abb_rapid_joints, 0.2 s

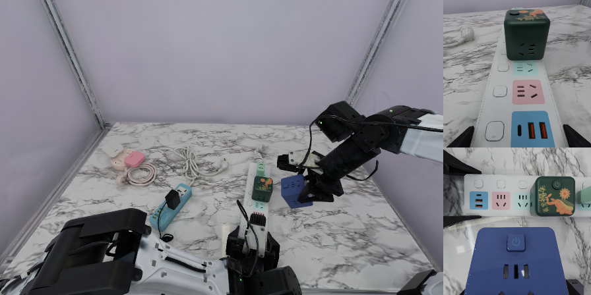R joints 29 81 68 -60 -18 -48, 239 -211 157, 11 40 -91, 98 -19 3, 60. L joints -86 138 87 -2 -65 -50, 187 -94 28, 93 -19 -32, -21 -98 0, 78. Camera -90 1 575, 76 -1 -65, 0 -100 2
T_ROB_R: MoveAbsJ [29.2,81.0,68.4,-60.0,-17.8,-47.7], vmax, fine, tool0;
T_ROB_R: g_MoveTo 59.6;
T_ROB_L: MoveAbsJ [-85.9,137.8,87.3,-2.2,-65.1,-50.0], vmax, fine, tool0;
T_ROB_L: g_MoveTo 78.1;

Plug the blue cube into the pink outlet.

T_ROB_R: MoveAbsJ [30.7,77.3,56.7,-34.3,-31.3,-39.1], vmax, fine, tool0;
T_ROB_R: g_MoveTo 18.3;
T_ROB_L: MoveAbsJ [-85.9,139.2,86.3,-4.7,-61.2,-50.1], vmax, fine, tool0;
T_ROB_L: g_MoveTo 37.4;
